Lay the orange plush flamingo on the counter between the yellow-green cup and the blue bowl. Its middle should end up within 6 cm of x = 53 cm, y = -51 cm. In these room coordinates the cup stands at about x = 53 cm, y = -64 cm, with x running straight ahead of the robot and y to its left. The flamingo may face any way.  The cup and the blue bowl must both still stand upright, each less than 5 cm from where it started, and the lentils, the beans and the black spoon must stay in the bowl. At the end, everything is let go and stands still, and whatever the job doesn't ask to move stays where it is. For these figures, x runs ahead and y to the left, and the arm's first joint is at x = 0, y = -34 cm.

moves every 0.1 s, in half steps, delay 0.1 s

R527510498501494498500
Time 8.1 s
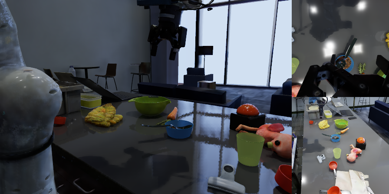C511 R515503422480598503435484575083e437433343

R554518497502486497500
R581528495503480495500
R600532493502476494500
R606530495502476494500
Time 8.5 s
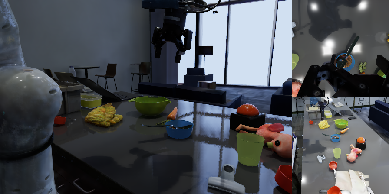C511 R520506422481598504431483570083e440433344

R609526497500476493500
R611524498500476493500
R612522496500474493500
R612522496500474493500
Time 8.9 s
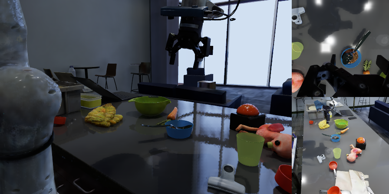C511 R534511421483598504423484562083e447434350

R612522496501474491500
R612524496501474491500
R612524496500474493500
R609524497500474493500
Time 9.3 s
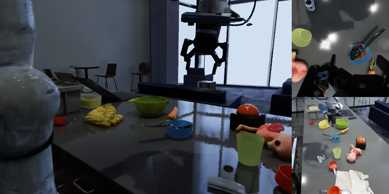C511 R549516420486599503415486551083e455436357

R611524498500476493500
R612524501500476493500
R612524501502476494500
R610524502502474494500
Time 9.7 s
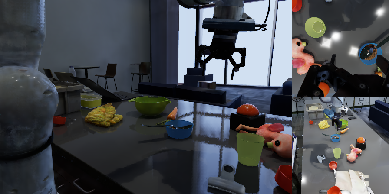C511 R563521418489599501409489541083e463440363

R609526504503474495500
R608528506503476495500
R607530507505476496500
R607532507505476496500
